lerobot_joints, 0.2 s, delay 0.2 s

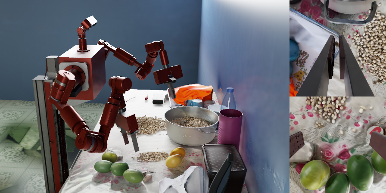R joints 156 -47 -105 -114 78 141 12, 317 -420 94, 22 2 -98, 56 -82 11, 94. L joints -152 -103 141 -85 -39 110 -13, 492 79 151, 27 -21 -94, -81 -57 -11, 5. Camera 521 -1775 826, -10 93 -34, 99 10 0
{"right_j1.pos": 155.7, "right_j2.pos": -47.4, "right_j3.pos": -105.0, "right_j4.pos": -113.6, "right_j5.pos": 78.1, "right_j6.pos": 141.0, "right_j7.pos": 12.2, "right_grip.pos": 100, "left_j1.pos": -152.5, "left_j2.pos": -102.8, "left_j3.pos": 141.4, "left_j4.pos": -85.1, "left_j5.pos": -38.8, "left_j6.pos": 109.7, "left_j7.pos": -13.4, "left_grip.pos": 5}

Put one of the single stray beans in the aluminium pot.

{"right_j1.pos": 155.7, "right_j2.pos": -47.4, "right_j3.pos": -105.0, "right_j4.pos": -113.6, "right_j5.pos": 78.1, "right_j6.pos": 141.0, "right_j7.pos": 12.2, "right_grip.pos": 100, "left_j1.pos": -150.4, "left_j2.pos": -108.6, "left_j3.pos": 148.0, "left_j4.pos": -71.9, "left_j5.pos": -29.4, "left_j6.pos": 86.4, "left_j7.pos": -9.1, "left_grip.pos": 0}
